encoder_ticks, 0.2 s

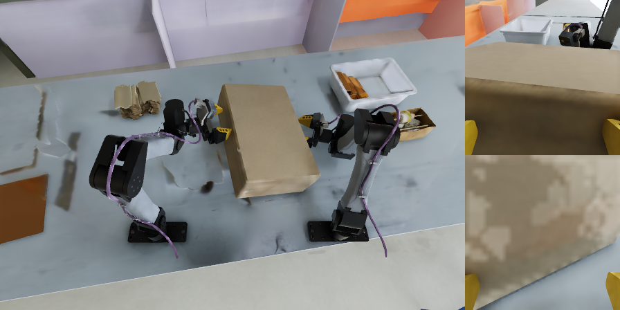R joints -11 131 48 64 -81 -17, 401 -219 56, 32 95 -5, 95 -32 -2, 93. L joints -15 93 42 35 55 13, 351 80 187, 33 -93 -16, -94 -33 1, 90. Camera -189 40 879, 50 1 -87, 0 -100 -1
1927,3535,2597,2776,1124,1855,93,1883,3108,2527,2447,2673,2194,90

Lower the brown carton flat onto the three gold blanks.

1973,3546,2588,2798,1102,1877,93,1862,3162,2512,2617,2687,2147,90
